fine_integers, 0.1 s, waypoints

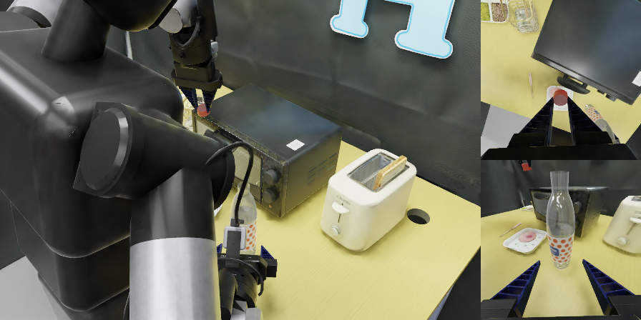R 233 -104 94, 73 61 -31, 65 -76 1, 88. L 382 177 269, 22 9 -97, 43 -90 2, 29. Camera -218 -542 821, 57 55 -61, 70 -71 0
23325,-10414,9355,-21196,-7835,-15504,8775,38197,17727,26903,-30081,-6782,-3671,2874

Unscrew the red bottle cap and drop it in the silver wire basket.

23030,-10670,9587,-21215,-7776,-15526,8808,40966,24895,26738,-29803,-6834,-4678,2227
